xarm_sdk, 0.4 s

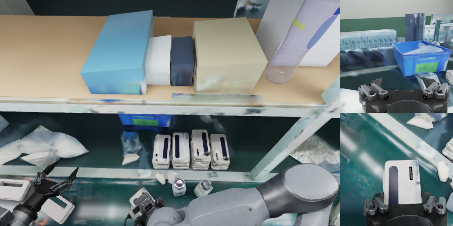R 290 33 75, 28 27 -92, 71 -71 1, 80. L 413 342 212, 93 -22 -29, -23 -97 0, 90. Camera 195 -60 869, 59 2 -81, 3 -100 0
right.set_servo_cartesian([290.2, 33.4, 74.8, 179.7, -22.9, 45.0])
right.set_gripper_position(754)
left.set_servo_cartesian([412.5, 342.1, 211.5, -179.6, -73.0, -13.6])
left.set_gripper_position(850)

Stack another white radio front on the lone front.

right.set_servo_cartesian([275.2, 30.2, 36.0, 180.1, -22.3, 45.3])
right.set_gripper_position(369)
